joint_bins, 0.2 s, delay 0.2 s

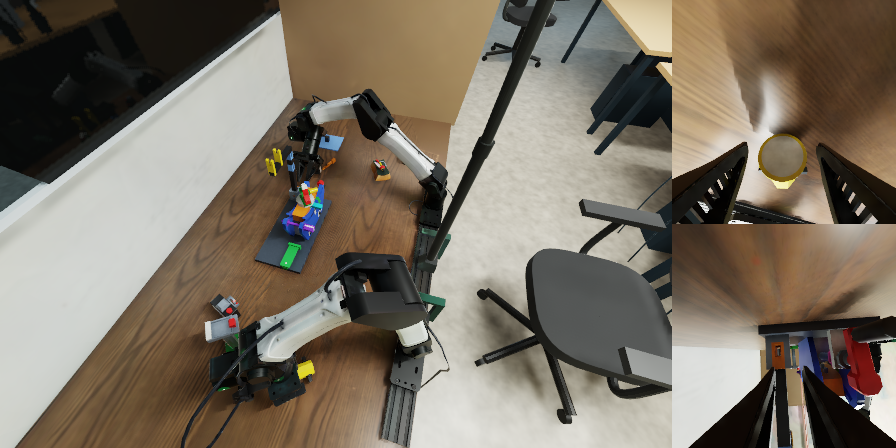R joints -10 148 125 -82 -55 74, 464 -189 62, -3 83 -56, -100 0 6, 28. L joints 31 108 68 -56 1 -8, 263 407 28, -8 -6 -99, 64 -77 0, 69. Camera 117 508 782, 19 -59 -79, -95 -31 0

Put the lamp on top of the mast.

121 116 111 136 144 130 91 129 128 127 129 129 130 88
